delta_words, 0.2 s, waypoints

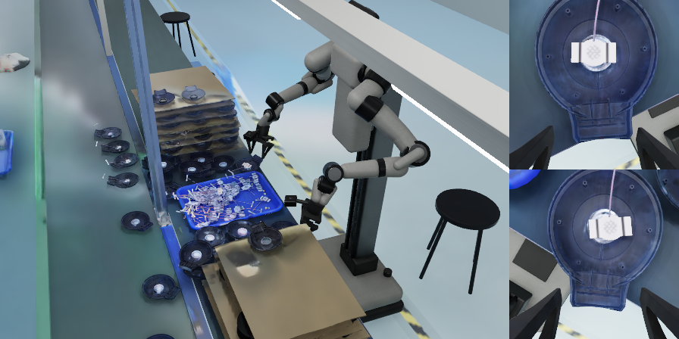R 11 1199 1876, -21 94 -29, -79 1 61, 67. L 176 1201 1385, -35 94 5, 14 0 99, 67. Base. Camera 1245, 0 56 83, 100 0 0

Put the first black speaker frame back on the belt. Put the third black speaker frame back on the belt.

R right 2 down 1 away 2 tipaway 0 open 2 L tipaway 0 open 1 B500500500
